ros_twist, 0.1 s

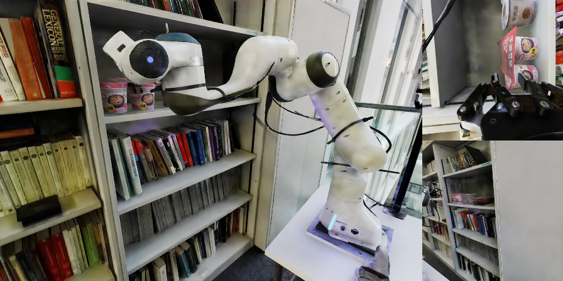R 583 513 597, 93 -37 -7, -6 4 -100, 48. Camera -110 861 601, 66 -69 -31, -72 -69 1

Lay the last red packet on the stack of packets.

twist: {linear: {x: 0.000, y: 0.000, z: 0.000}, angular: {x: 0.00, y: -0.01, z: -0.03}}
gripper: {position: 0.048}
